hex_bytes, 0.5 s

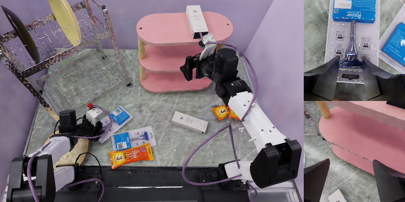R 165 659 578, -50 28 82, 85 0 52, 80. L -225 923 409, 58 58 57, 74 -7 -67, 42. Camera 958, 1 85 52, 100 -1 0

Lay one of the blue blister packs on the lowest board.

7FD8037FC8017F680116983684E7807D77AD7ADFE7
